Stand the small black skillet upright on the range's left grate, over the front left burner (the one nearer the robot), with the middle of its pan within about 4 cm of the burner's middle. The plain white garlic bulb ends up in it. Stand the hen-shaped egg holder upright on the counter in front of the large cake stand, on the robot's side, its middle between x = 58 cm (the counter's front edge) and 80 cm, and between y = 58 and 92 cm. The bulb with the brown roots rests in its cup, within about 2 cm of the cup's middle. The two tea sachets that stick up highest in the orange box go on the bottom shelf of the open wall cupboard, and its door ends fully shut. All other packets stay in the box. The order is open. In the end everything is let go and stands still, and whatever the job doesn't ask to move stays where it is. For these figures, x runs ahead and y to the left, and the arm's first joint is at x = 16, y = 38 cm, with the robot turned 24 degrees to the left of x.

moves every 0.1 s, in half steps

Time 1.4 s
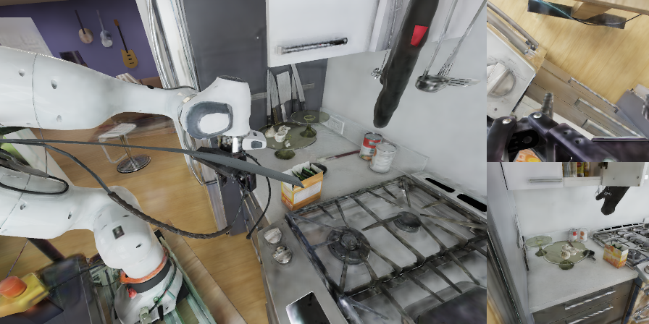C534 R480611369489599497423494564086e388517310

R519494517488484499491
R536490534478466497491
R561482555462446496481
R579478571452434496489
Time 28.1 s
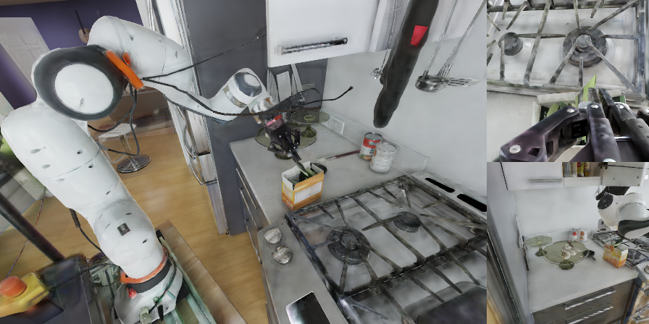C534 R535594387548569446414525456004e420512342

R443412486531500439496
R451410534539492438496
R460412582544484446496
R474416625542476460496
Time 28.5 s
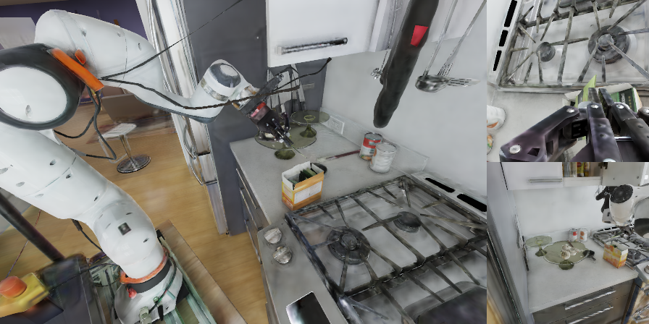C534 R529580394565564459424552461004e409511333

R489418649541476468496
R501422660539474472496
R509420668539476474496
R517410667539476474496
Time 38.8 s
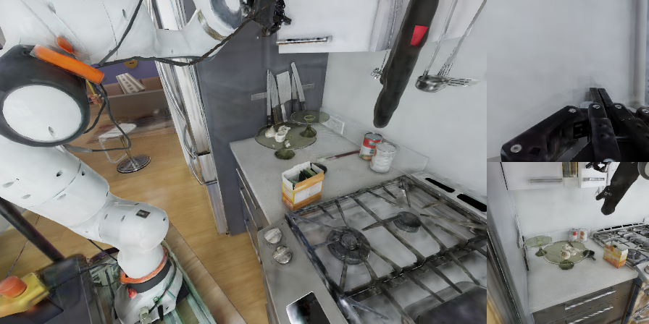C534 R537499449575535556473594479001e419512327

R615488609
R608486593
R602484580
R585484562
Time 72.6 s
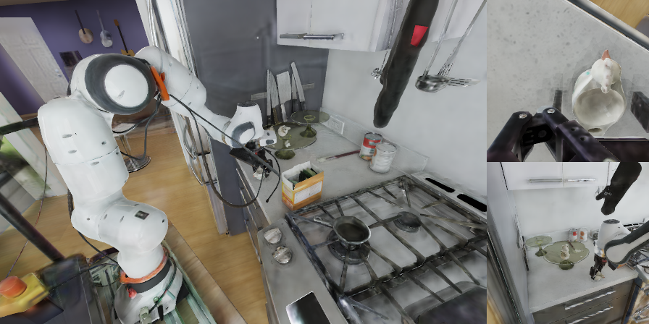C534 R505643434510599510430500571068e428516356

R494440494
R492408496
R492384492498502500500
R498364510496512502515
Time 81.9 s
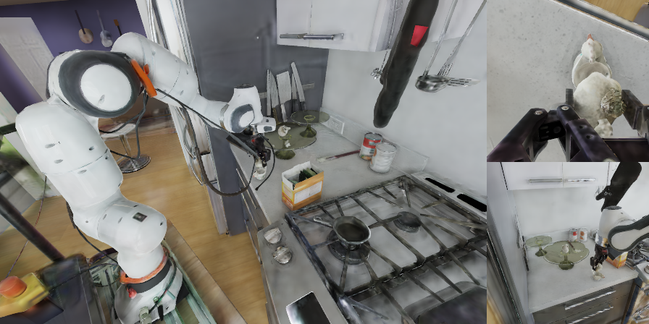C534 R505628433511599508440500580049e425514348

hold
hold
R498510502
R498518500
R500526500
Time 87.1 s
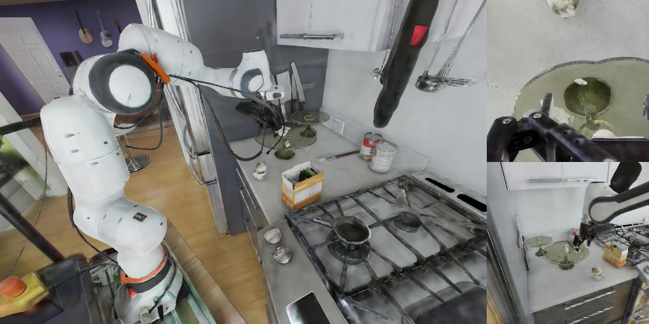C534 R519603456514598513440498580086e429518359

R600480634
R589484614498500496500
R578484599
R561488577500502496500
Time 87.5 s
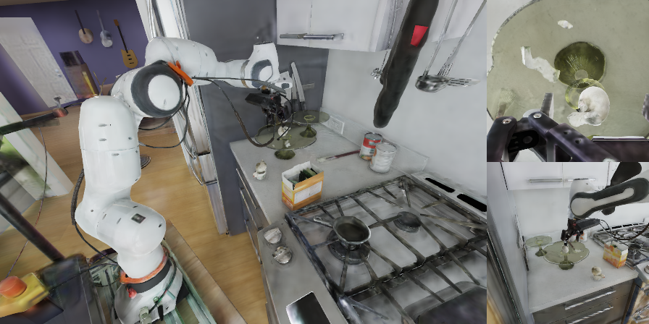C534 R529599470515598512440499580086e437527373

R549492560
R534498543
R523500527
R517502519
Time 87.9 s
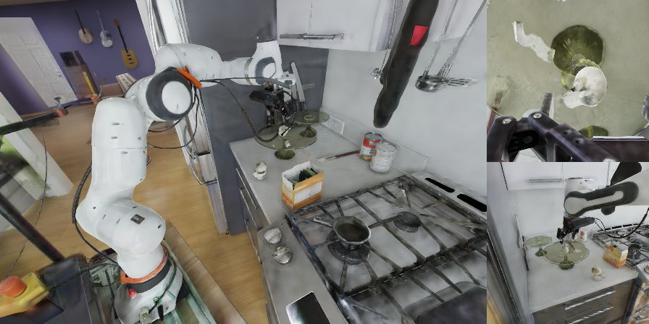C534 R533598475516598512440500580086e440531378

R513502513
R511502512
R509504512
R506504510
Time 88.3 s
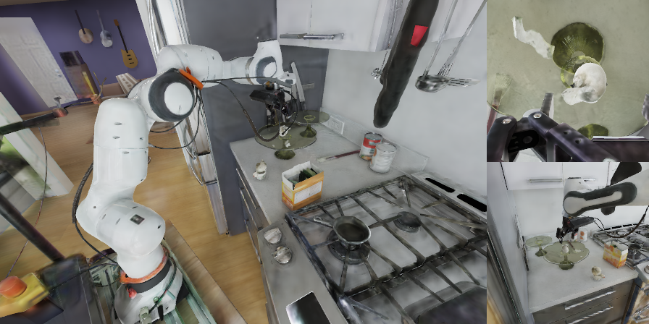C534 R534598476516598512440500580086e441532379

R506504508
R502502504
hold
hold
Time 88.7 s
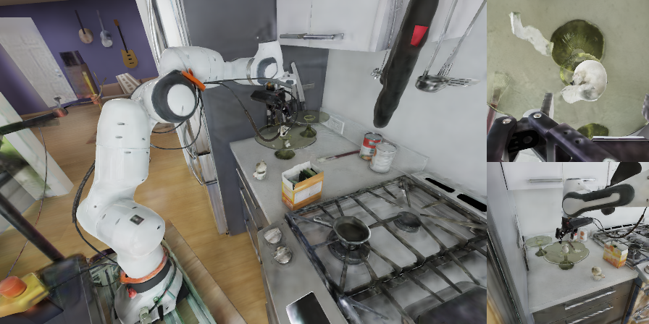C534 R535599476516598512440500580086e442534380

hold
hold
hold
hold
hold
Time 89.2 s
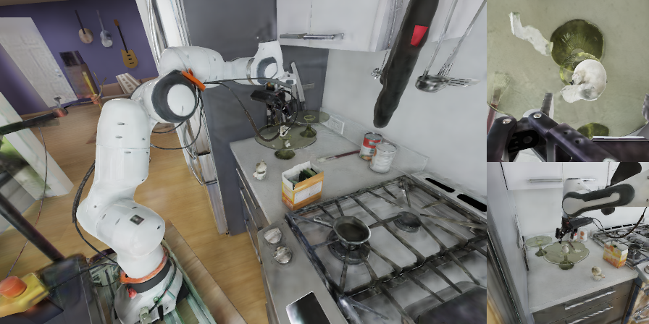C534 R535599477516598512440500580086e442534380

hold
hold
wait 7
R502518502500508500488
R506536504500518500488
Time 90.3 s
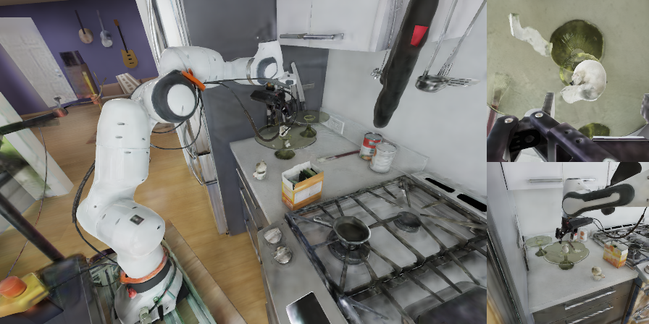C534 R535599476516598512442499581079e442534380

R508552508500520500485
R515562511500518498495
R521566515500512496500
R527564519502506494500
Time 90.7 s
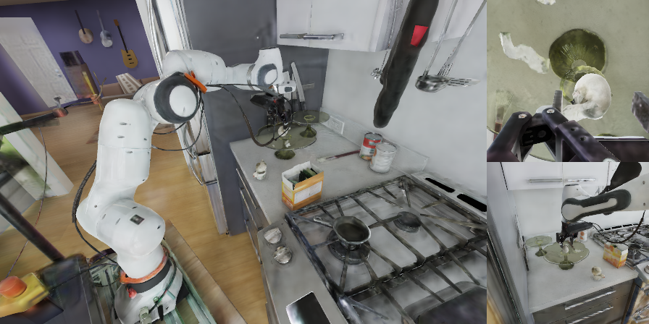C534 R534606476515598510449499586069e442535381

R529558519502504492500
R527550519502502492500
R525538517504500494500
R523528515504500494500
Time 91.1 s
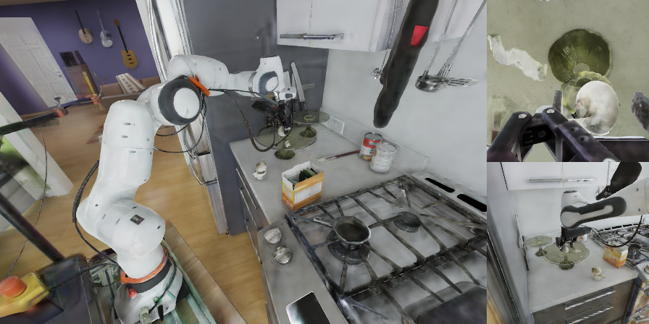C534 R535613477515598509450500586069e443537383

R521518515504500494500
R519512513504500494500
R519510513504500494500
R519510513504500494500
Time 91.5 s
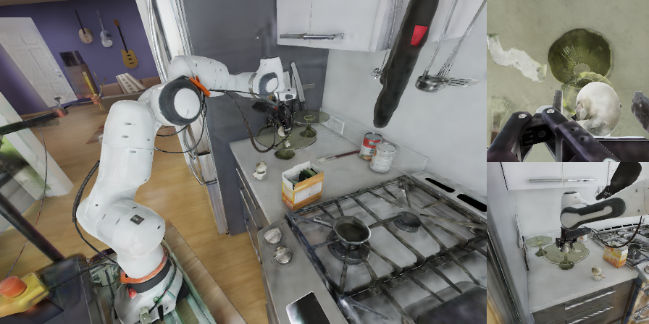C534 R536613477516598509450500586069e443537383

R519510513504500494500
R516510509
R512508505
R508504502
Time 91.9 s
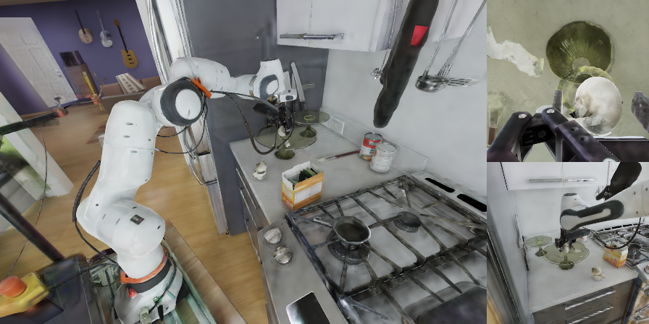C534 R537615478518598510450500586069e443538384

R504498500
R500496500
R498496502
R498496502
R498496502
R498496502
R498496500
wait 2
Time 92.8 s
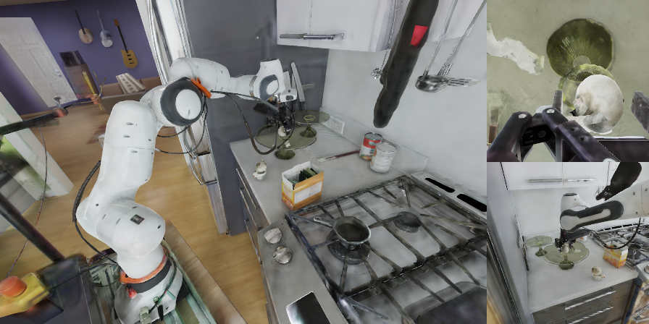C534 R538615479518598510450500586069e443538384

hold
hold
R498500498500500502460
R498500498500500502460
R498500498500500502460
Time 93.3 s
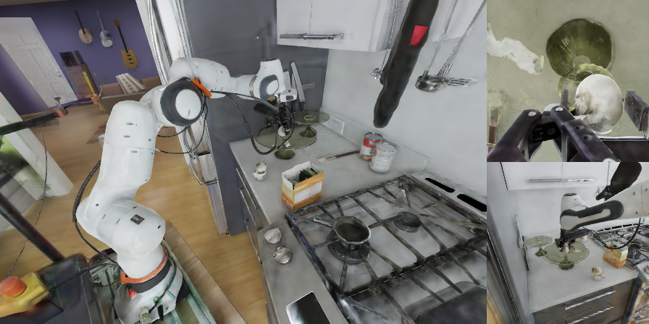C534 R538615479518598511450500587052e443538384

R500500498500500500460
R500500498498500500460
R498502496498500500460
R498502496498500500460
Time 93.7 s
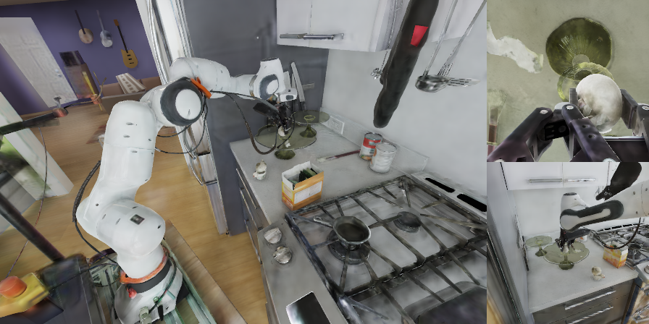C534 R538614479518598511450500587041e443538384

R498502496498500500460
R498502496
R498502496
R498502496
hold
R502474490
R503446482
R511432441500504500490
R522422403500506500490
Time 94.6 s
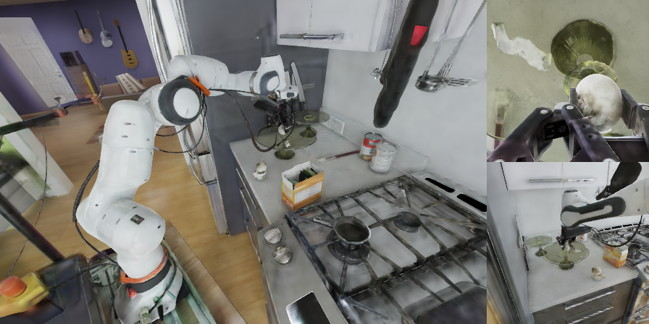C534 R539610475518598510451500587041e443536382

R530432359500508500490
R530446326500508500490
R526462309500506500490
R521470305500504498490
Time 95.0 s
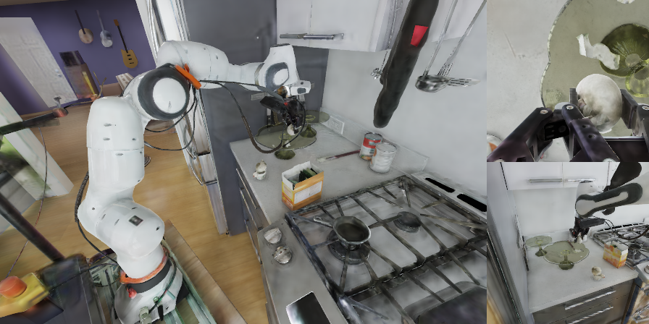C534 R546602452517598507458501591041e441527371

R520478309502504498490
R520482315504502496490
R522490319504502496490
R524494321504502494490
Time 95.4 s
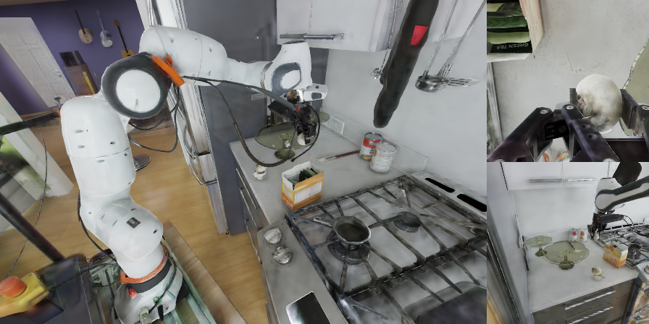C534 R550600423516599506464501593041e437520358

R526496321504504492490
R528496323504504492490
R530500324504502492490
R532504324504502492490
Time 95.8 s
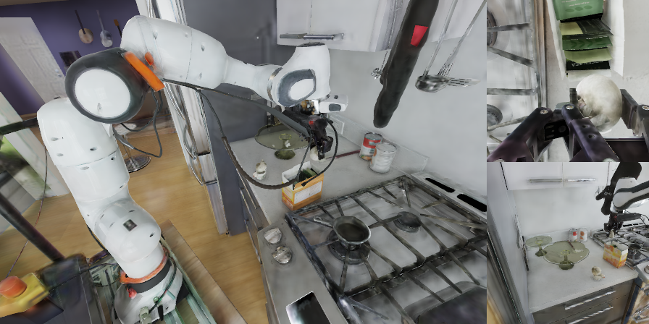C534 R555600395516599505470500595041e434516347

R534514326504502492490
R536524328502500492490
R537534334502500492490
R537540342504500492490
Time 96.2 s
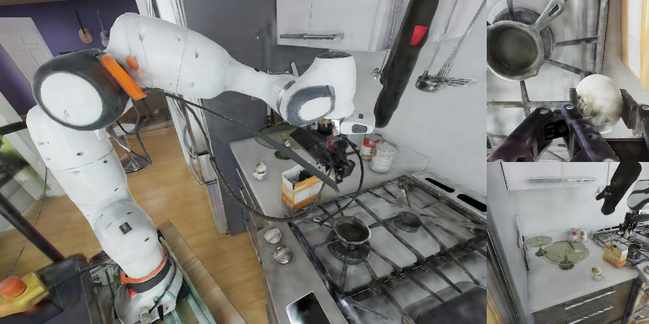C534 R560604367516599503474501596041e434515341

R536542358504498492490
R536544372506498492490
R536554402504498492490
R537566426502498492490
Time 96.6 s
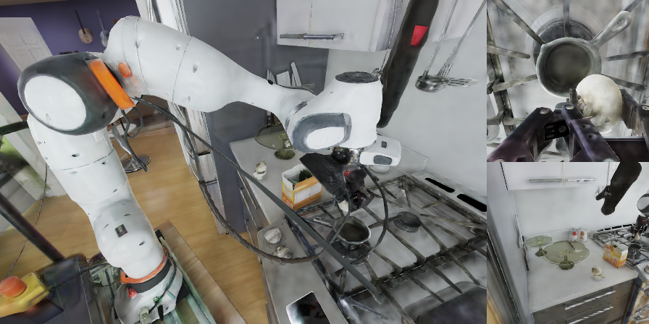C534 R562611347516599505476499597041e435515338

R534572458500496492490
R531572479500496492490
R530556493500496490490
R526540497500496490490
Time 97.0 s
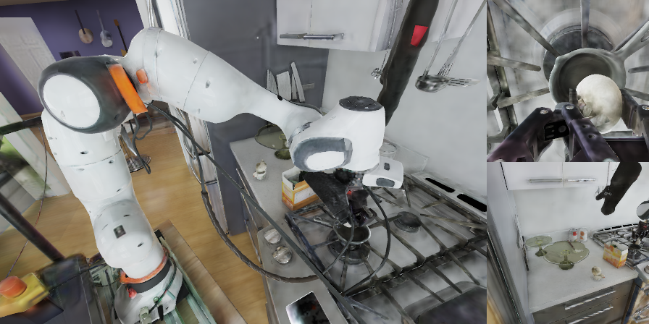C534 R563621343516599505476500597041e439516341

R524522499500496490490
R522508499502494492490
R522502501502494492490
R522500501502496492490
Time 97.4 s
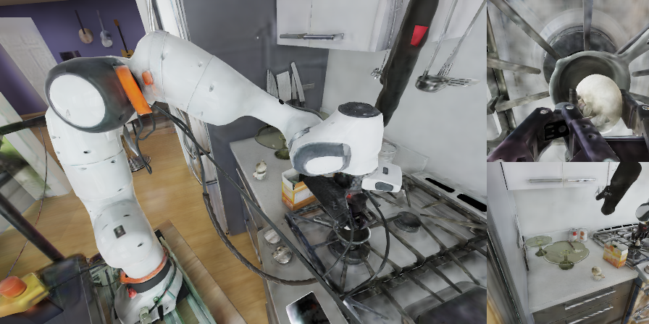C534 R563623343516599504476500597041e440517342

R522500501502496492490
R522500499502496492490
R518500499502496492490
R514502499
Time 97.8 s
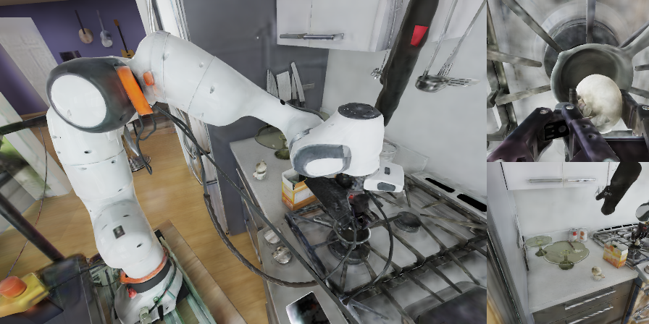C534 R565623343519598505474500597041e440517342

R508502500
hold
hold
hold
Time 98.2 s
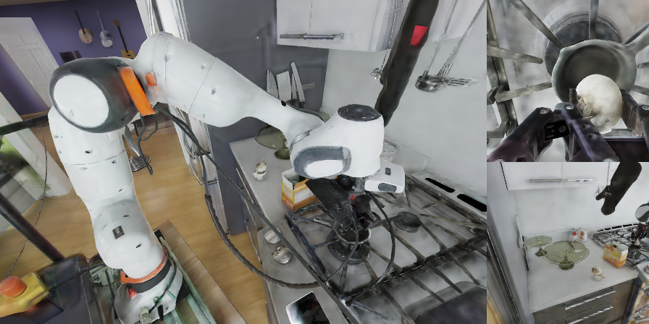C534 R566623343520598506474500596041e441517342

hold
R496510500
R496522500
R496530500
R496534500
R498532500
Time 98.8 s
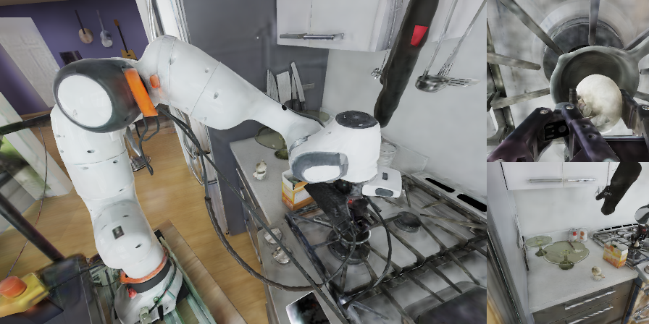C534 R565627343520598506474500597041e442518343

R500526500
R500518500
R500512500
R500506500498500500521
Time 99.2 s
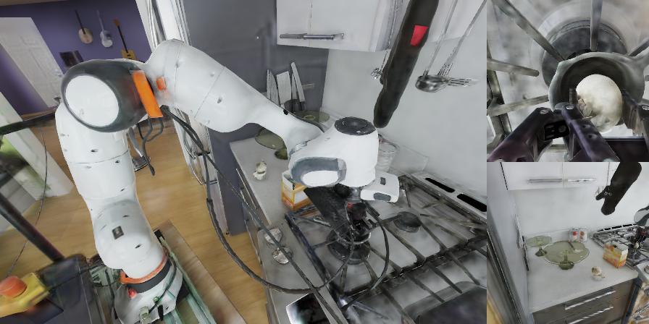C534 R565630343520598506474500597041e443518344

R500502500500500500521
R500500500500500500521
R500498500500500500514
R500498500500500500506
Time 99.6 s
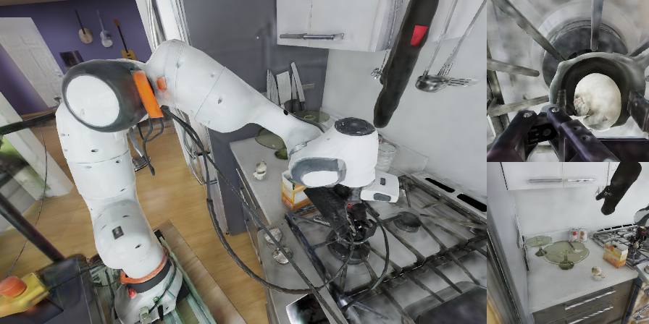C534 R565630343520598506474500597062e443518343

hold
R494470498
R488442497
R480414495
R470394491
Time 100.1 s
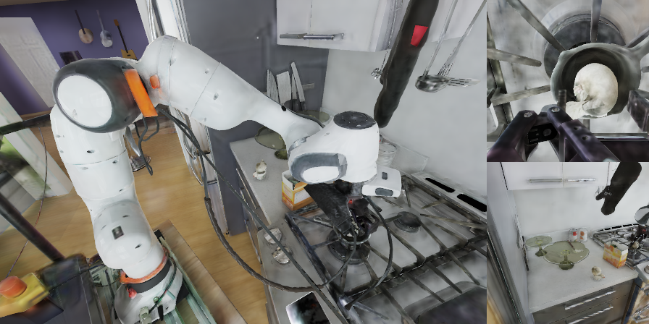C534 R566624343523597506473500596062e440517341

R457382488498502506500
R449378486498504506500
R447390486498504506500
R449404486498506506500
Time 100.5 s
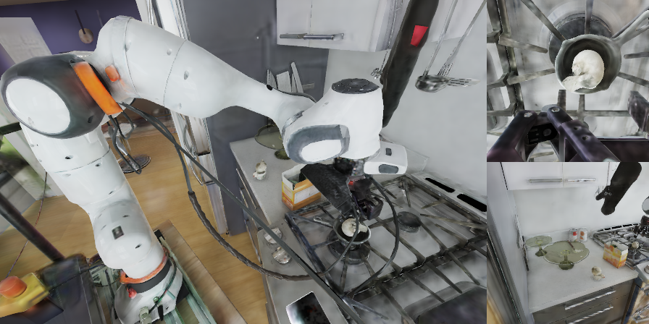C534 R562608342523597507472500596062e432514335

R455430488498506508500
R462450490496506508500
R472470491496506508500
R478484493494506506500
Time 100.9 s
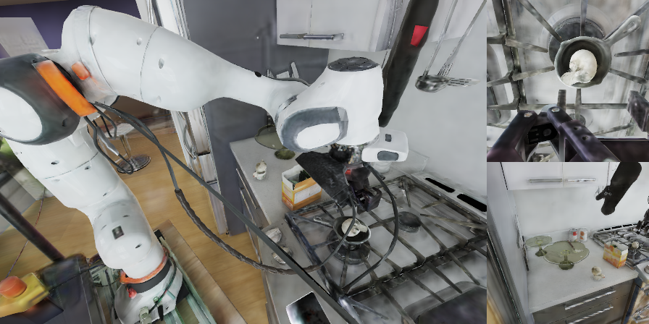C534 R559601341523597508472499596062e427512331

R482492493494506506500
R484496493494504506500
R484496493494504506500
R484496493494504506500
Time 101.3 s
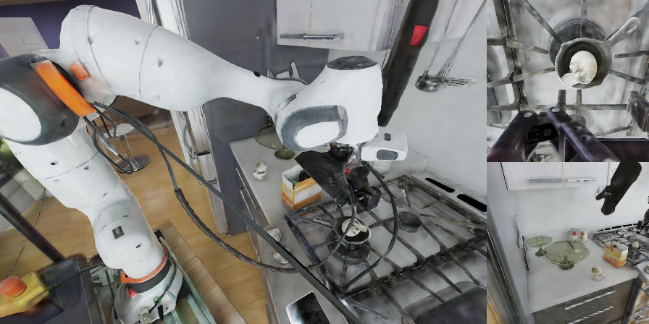C534 R559601341522597507472500596062e426512331

R486494495496504506500
R490494494
R496494496
R500498496
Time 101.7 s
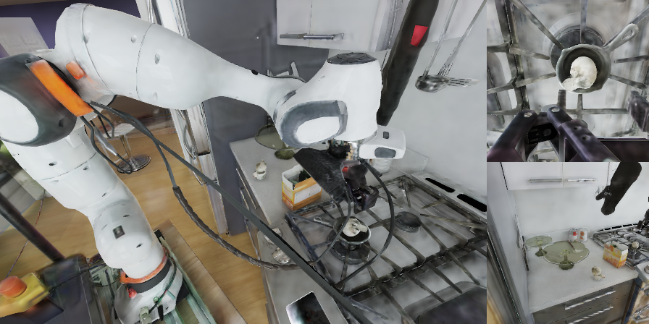C534 R557600341520598505474500596062e426512330

hold
hold
hold
hold
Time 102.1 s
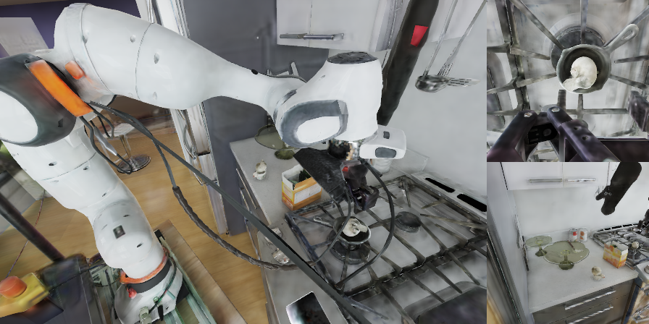C534 R557600341520598505474500596062e426512330

hold
hold
hold
hold
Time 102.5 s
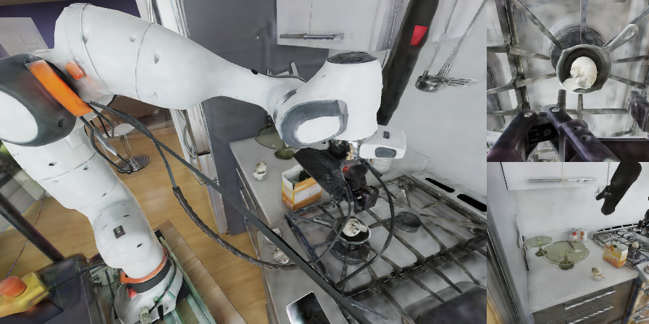C534 R557600341520598505474500596062e426512330

hold
hold
hold
hold
